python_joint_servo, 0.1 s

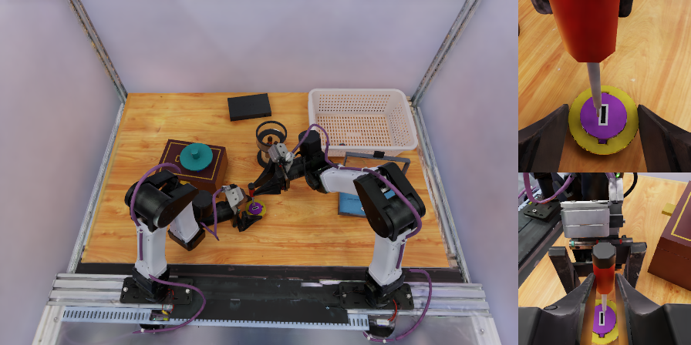R joints 29 109 56 34 -82 -19, 262 32 149, -37 93 -4, 93 37 -1, 18. L joints -32 114 16 86 33 7, 255 37 34, 39 -90 -19, -92 -40 1, 65. Camera -167 0 976, 50 3 -86, 2 -100 -2
right.servo_j([0.514, 1.901, 0.978, 0.587, -1.427, -0.327])
right.gripper.move(0.018)
left.servo_j([-0.565, 1.996, 0.281, 1.494, 0.580, 0.120])
left.gripper.move(0.065)

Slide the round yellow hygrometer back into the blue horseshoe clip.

right.servo_j([0.514, 1.911, 0.973, 0.619, -1.435, -0.300])
right.gripper.move(0.000)
left.servo_j([-0.568, 1.999, 0.276, 1.459, 0.578, 0.121])
left.gripper.move(0.025)
